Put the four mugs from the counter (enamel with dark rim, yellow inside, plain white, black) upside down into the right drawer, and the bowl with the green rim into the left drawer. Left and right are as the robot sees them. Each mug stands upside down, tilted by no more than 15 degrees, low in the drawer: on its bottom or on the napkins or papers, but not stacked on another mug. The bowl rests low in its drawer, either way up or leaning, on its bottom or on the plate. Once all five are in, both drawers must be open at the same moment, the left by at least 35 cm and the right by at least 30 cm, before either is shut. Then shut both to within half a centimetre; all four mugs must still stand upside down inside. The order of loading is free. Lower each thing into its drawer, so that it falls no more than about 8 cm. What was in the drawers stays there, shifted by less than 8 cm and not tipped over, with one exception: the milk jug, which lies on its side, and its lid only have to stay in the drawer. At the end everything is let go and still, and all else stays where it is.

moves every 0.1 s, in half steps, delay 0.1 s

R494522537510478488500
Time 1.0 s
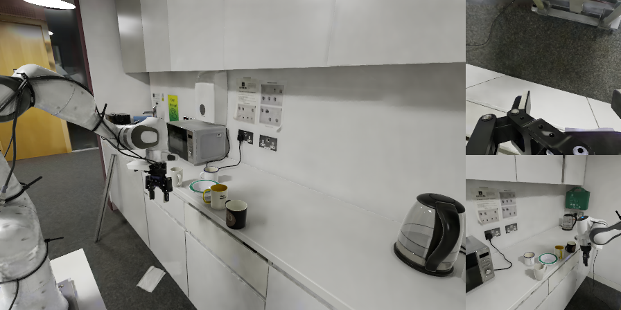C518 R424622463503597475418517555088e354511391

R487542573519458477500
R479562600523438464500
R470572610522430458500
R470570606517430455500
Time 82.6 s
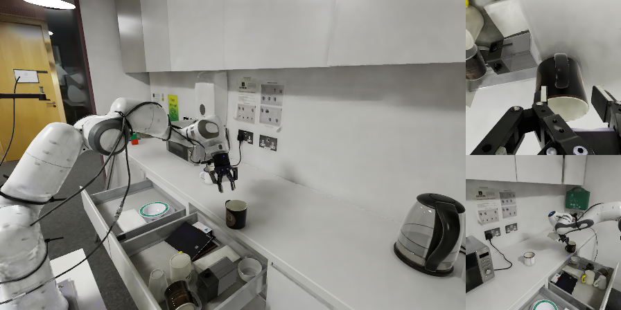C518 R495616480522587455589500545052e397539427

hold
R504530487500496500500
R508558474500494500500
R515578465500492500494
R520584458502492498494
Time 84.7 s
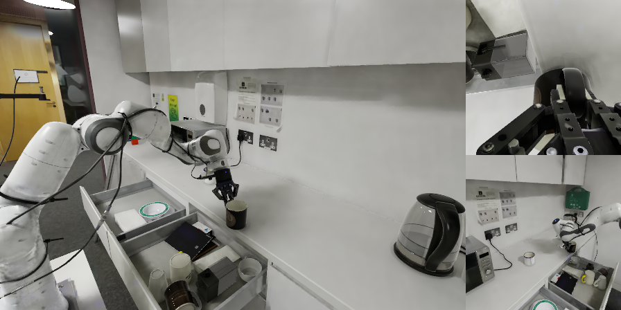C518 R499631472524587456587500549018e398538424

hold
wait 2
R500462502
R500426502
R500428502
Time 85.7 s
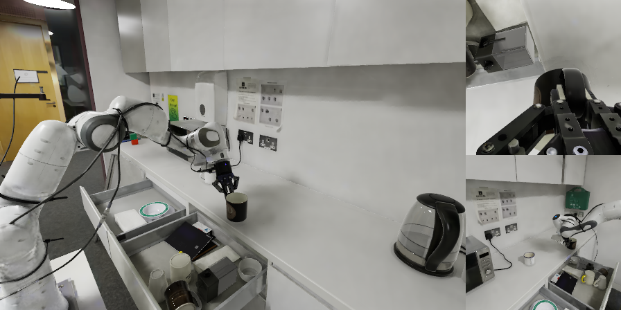C518 R499622472526586457588498548018e396536422

R498498500497498505490
hold
R501498506
R501498508
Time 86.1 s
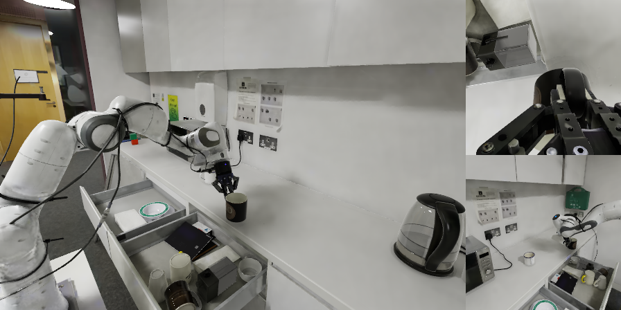C518 R498622472525586456587500549018e396536422

R501502508
R501504508
R501504504
hold
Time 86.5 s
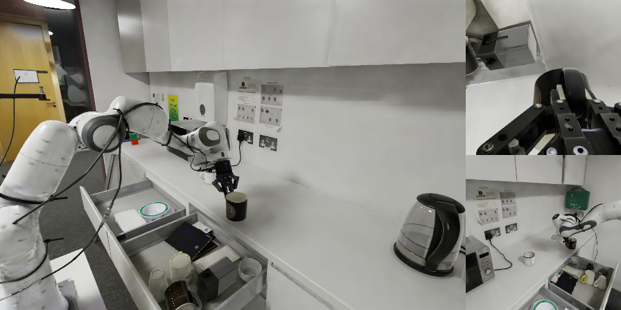C518 R499622473524586456587501549018e397536423

hold
hold
hold
hold
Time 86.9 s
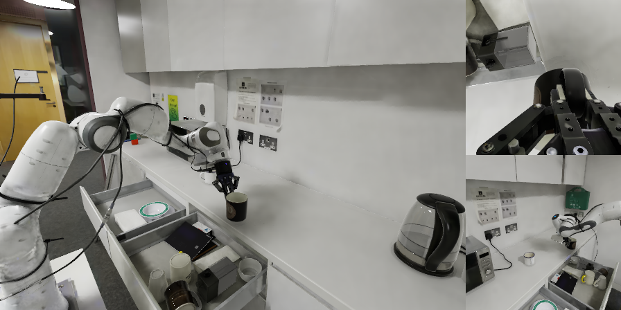C518 R499622473524586456587501549018e397537423

hold
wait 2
R481480521519498515490
R464460544537496531490
R453444560553494542490
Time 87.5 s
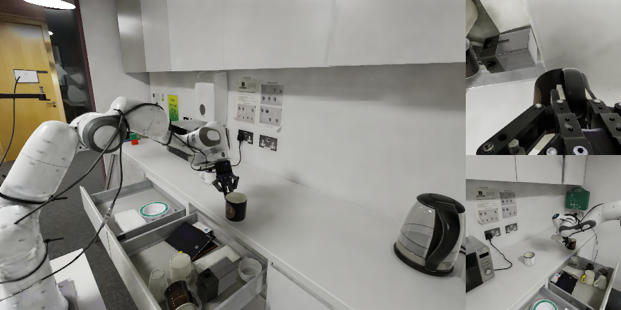C518 R497622475521589459587502549018e397536422

R447432563560492547490
R447440561562492547490
R445454563562492547490
R443468565564492547490
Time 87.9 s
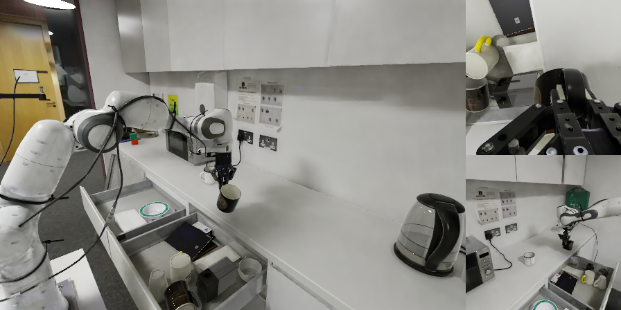C518 R489614485499599488584508554018e398534417

R444474567564492547490
R444478567564494547490
R446482567566494545490
R446494567566496545490
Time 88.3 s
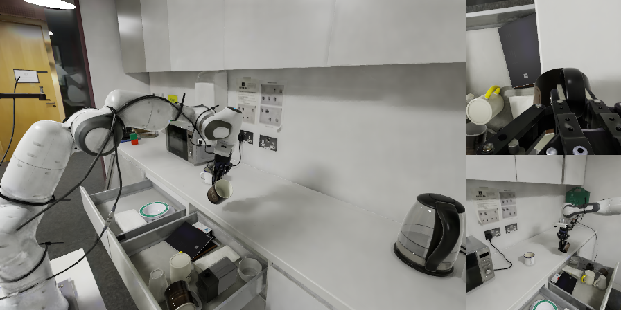C518 R481609496475595519579508561018e401534412

R445504565566496547490
R445512563564498545490
R449516562561500543490
R455518551552502537490
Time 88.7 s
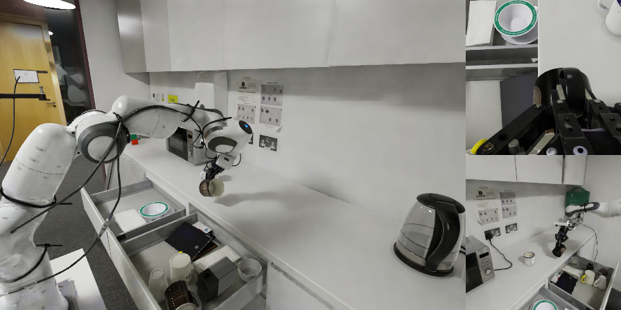C518 R472609506454576546574504567018e406536408

R464516542543504532490
R476518528532504521490
R485520521523506517490
R492524511512506510490
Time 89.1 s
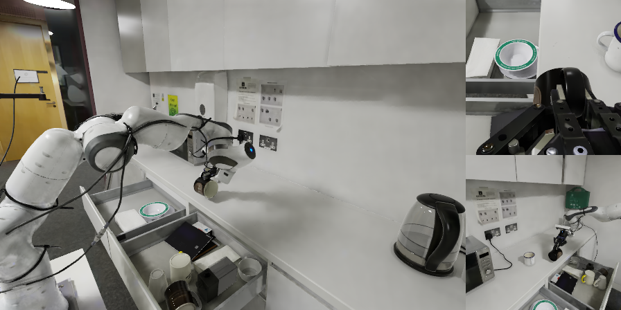C518 R467613513443557559572500569018e411540406

R497528507507508507490
R501532504503508506490
R502534502503510506490
R502524502501510506490
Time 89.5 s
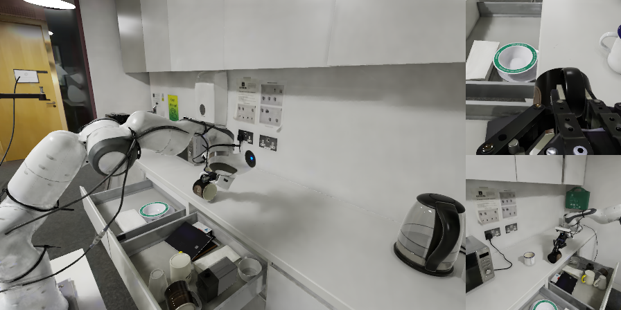C518 R466617514441553561572499570018e413543406

R502514502501510504490
R502504502501508504517
R502502500501508504517
R502502500501508504517
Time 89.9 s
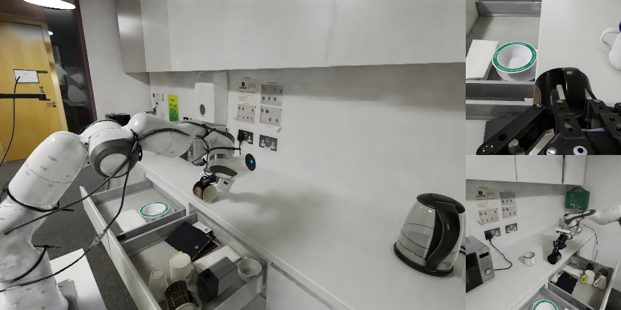C518 R466619514441553561572499569022e413543406

R502504498499508504509
R501502496489508494500
R499500496480506487500
R495494495468504477500
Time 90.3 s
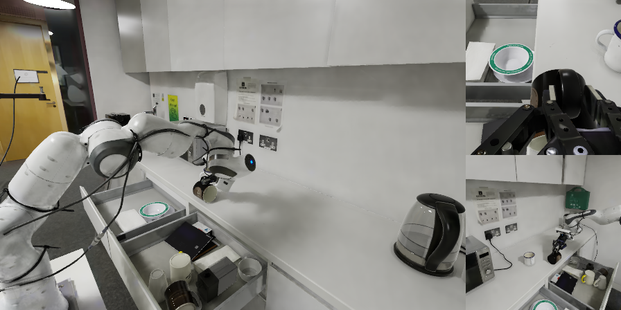C518 R467619515443552563574499568035e413543406

R491492493459502468500
R489494494452500461500
R490498489447500458500
R494502487447502456500
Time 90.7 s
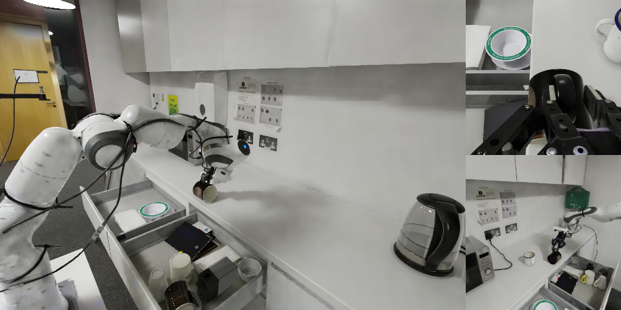C518 R467617516451568555574499567035e408538408

R498504484447502456500
R501506482447502456500
R503506481447502456500
R505506483448504453500
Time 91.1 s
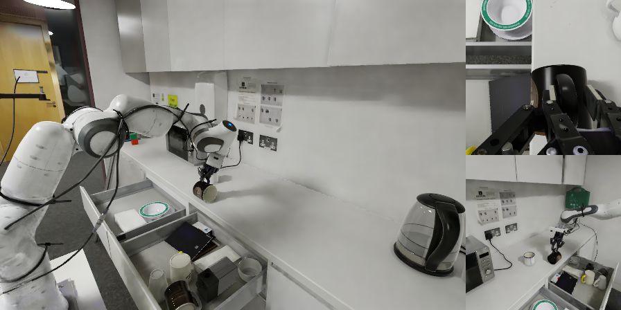C518 R465617516467587535574501568035e400534413

R508504485450504453500
R510502486450502453500
R510500486450502453500
R512498488450502453500
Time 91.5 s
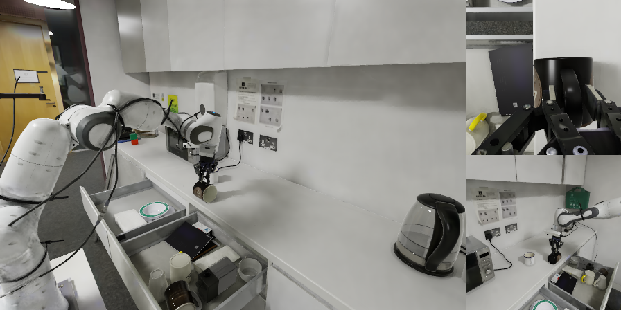C518 R465618515486598513574501567035e394532419

R515494490451502455500
R514490488451502455500
R517488491451502455500
R519490495451504455500
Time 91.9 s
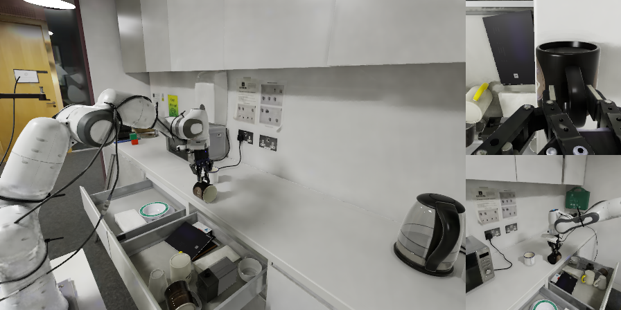C518 R464618514507599491574501568035e389532424

R520490499448504453500
R521490503448504453500
R521488505450502453500
R521486507452502453500
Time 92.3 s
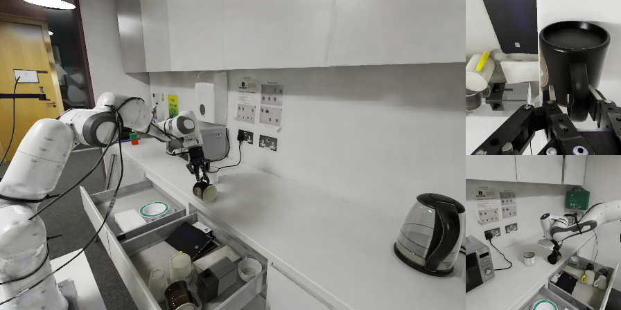C518 R464618513526591468574502567035e385536432

R523484507452502453500
R521482507455502454500
R520480509457502454500
R518482511461502457500
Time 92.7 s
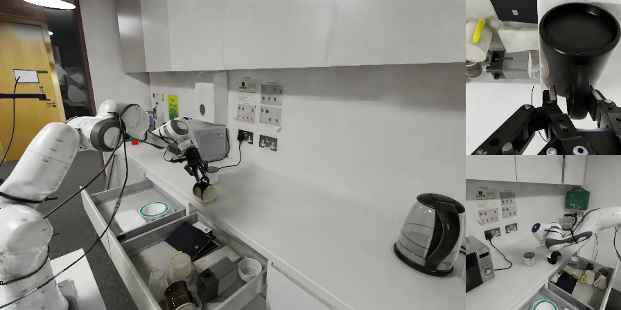C518 R464618512542575450574503567035e382544442

R516480512463502459500
R516484512468502464500
R514484512473502468500
R514490512480500473500
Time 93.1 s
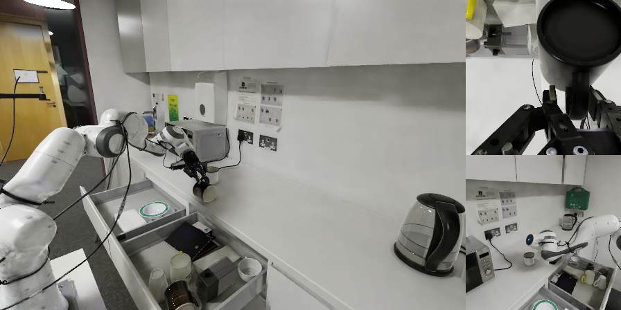C518 R465619512552559439574504567035e379552449

R512494512484500478500
R510496511489500481500
R507504509494502485500
R505504507494502489500
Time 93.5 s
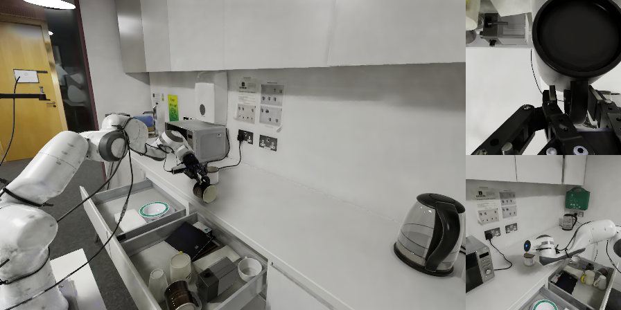C518 R466620513556552436574503567035e379557452

R503502506495502491500
R501502504495500491495
R501502504495500491495
R501502504495500493494
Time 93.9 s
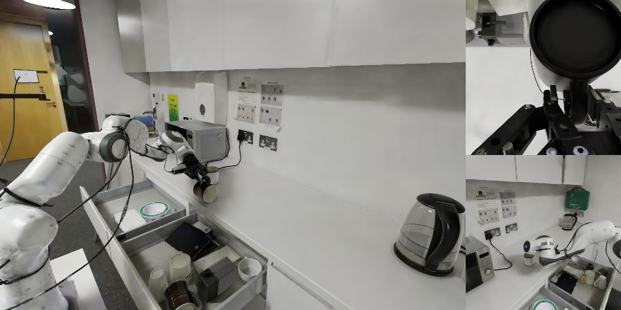C518 R467620513557551435575502567032e379558453

R499504504495500493500
R498504502497502494471
R498504502500502498472
R498506502500500500476
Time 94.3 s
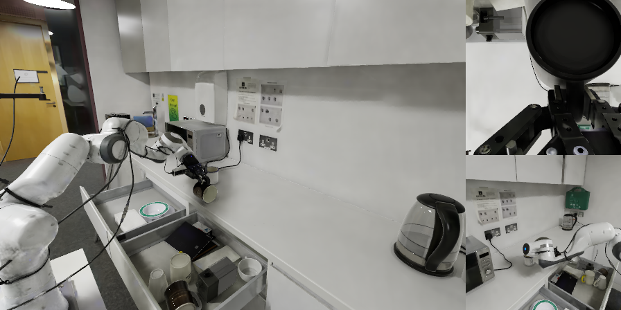C518 R466619513558547434575501566021e378560454

R500506502502500502483
R500506502502500502483
R500506502502500502483
R500506502
R500506502
R500506502
R500506502
R500476502
R500446502
R500446502
R500446502
